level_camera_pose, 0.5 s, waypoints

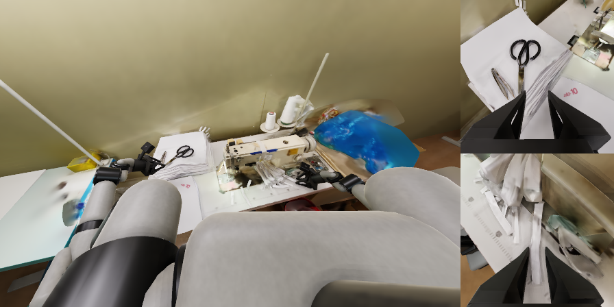R 375 656 383, -54 79 30, 48 0 88, 28. L -371 522 412, 44 68 58, 79 1 -61, 39. Base. Camera 669, -1 74 68, 100 2 0
R594664346446579530548500588028 L407630353544568558579501439039 B500500500

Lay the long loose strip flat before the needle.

R593664345446579530548500588000 L407630353544568558579501439040
